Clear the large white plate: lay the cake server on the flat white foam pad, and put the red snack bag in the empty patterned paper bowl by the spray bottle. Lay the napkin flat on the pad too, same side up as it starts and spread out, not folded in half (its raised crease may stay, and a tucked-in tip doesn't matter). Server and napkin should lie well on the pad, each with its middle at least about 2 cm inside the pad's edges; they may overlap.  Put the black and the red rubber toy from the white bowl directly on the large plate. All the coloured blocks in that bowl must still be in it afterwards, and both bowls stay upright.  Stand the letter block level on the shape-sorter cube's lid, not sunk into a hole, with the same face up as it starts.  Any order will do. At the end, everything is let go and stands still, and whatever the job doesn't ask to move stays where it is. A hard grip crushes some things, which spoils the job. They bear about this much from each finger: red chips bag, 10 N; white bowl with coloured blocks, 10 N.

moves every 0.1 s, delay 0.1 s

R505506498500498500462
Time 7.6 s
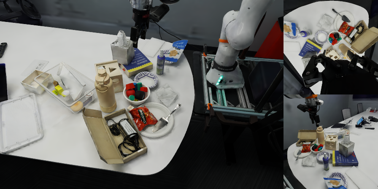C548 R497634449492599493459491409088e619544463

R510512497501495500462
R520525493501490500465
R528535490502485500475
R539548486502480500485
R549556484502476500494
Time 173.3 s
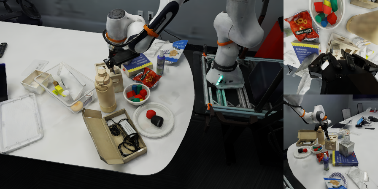C548 R463679459487598516419499442046e575557454

R506444494498500498540
R507440495497500497532
R507445497497499497523
R506452498497499497514
R505462499498499497505
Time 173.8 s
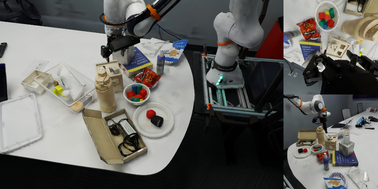C548 R465659456489599512418498442086e582552458

R503470499498499497500
R502478499498499497500
R501483499498499498500
R500487500
R499490501
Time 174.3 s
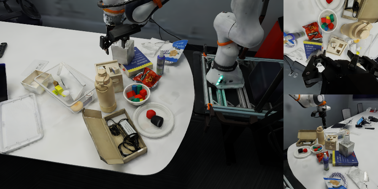C548 R466648455492599509419498442089e586550461

R499494502
R499497502
R499500502
R499500502
R499500502
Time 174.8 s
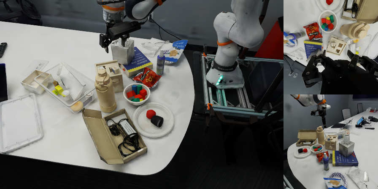C548 R466646455492599508419498442089e587550461

R499501502
R499501501
hold
hold
hold
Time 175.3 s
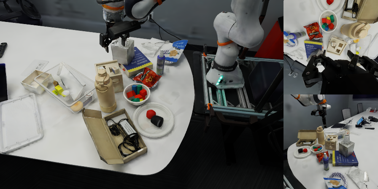C548 R467646455492599508419499442089e587550461

hold
hold
hold
hold
hold
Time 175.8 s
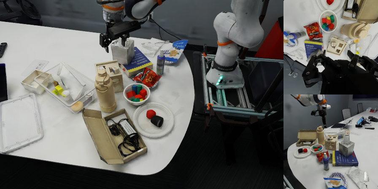C548 R467646455492599508419499442089e587550461

hold
hold
hold
hold
hold
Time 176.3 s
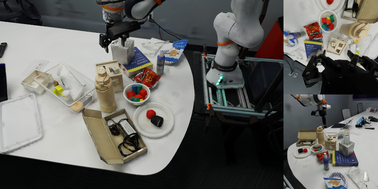C548 R466646455492599508419499442089e586550461

done
